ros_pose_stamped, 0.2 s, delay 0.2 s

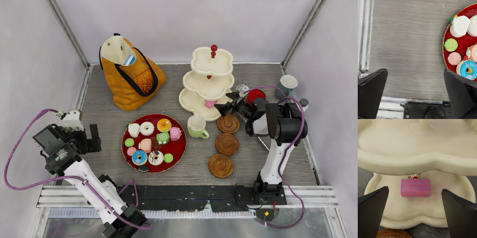R 431 -178 92, 69 73 -4, 73 -69 1, 81. L 164 377 211, 76 6 -65, 9 -100 1, 86. Camera -176 13 961, 50 2 -87, 1 -100 -2
right_pose: {position: {x: 0.4306, y: -0.1783, z: 0.0919}, orientation: {x: -0.662, y: -0.290, z: -0.636, w: 0.270}}
right_gripper: {position: 0.0813}
left_pose: {position: {x: 0.1636, y: 0.3765, z: 0.2114}, orientation: {x: -0.907, y: -0.040, z: -0.420, w: 0.016}}
left_gripper: {position: 0.0864}

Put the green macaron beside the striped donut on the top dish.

right_pose: {position: {x: 0.3687, y: -0.1905, z: 0.0968}, orientation: {x: -0.743, y: -0.299, z: -0.544, w: 0.252}}
right_gripper: {position: 0.0821}
left_pose: {position: {x: 0.1636, y: 0.3765, z: 0.2113}, orientation: {x: -0.907, y: -0.040, z: -0.420, w: 0.016}}
